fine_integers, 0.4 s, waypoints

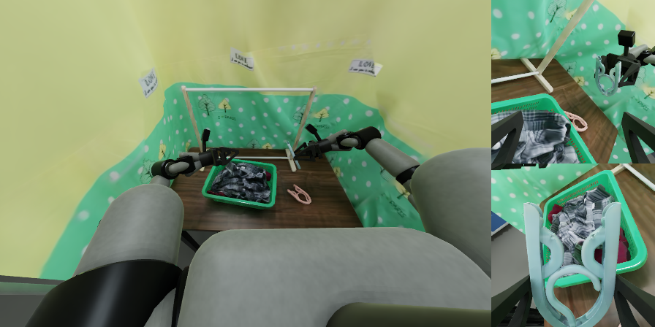R 506 -169 262, -1 89 -45, 85 -23 -48, 71. L 498 110 294, 46 -88 -12, -68 -44 59, 89. Base. Camera 63 58 676, 69 -1 -72, -1 -100 0
50552,-16858,26232,-18266,-10201,-6152,7147,49806,10984,29361,17601,-3976,10425,8910,0,0,0

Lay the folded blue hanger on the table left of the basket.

50560,-9287,28901,-15683,-8331,-7250,6674,50085,5340,29908,14561,-4413,10032,8910,0,9,-1
